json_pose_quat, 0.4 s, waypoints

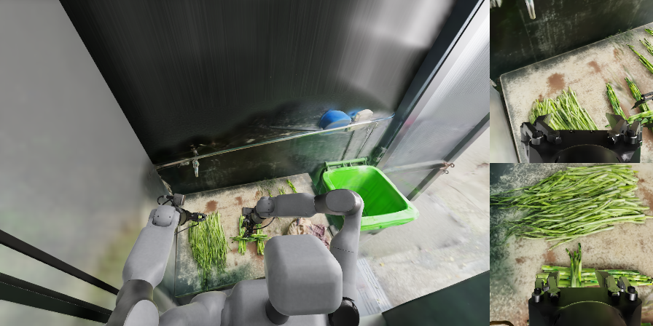R 403 109 112, 0 42 -91, 100 3 1, 57. L 409 320 332, 51 -17 -84, -27 -96 3, 88. Camera -84 74 1210, 69 0 -73, -4 -100 -4
{"right": {"position": [0.403, 0.109, 0.112], "rotation": [0.152, -0.681, -0.700, -0.153], "gripper": 0.057}, "left": {"position": [0.409, 0.320, 0.332], "rotation": [0.052, 0.951, -0.126, 0.277], "gripper": 0.088}}

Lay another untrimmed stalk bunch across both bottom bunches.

{"right": {"position": [0.477, 0.098, 0.115], "rotation": [0.151, -0.784, -0.562, -0.218], "gripper": 0.058}}
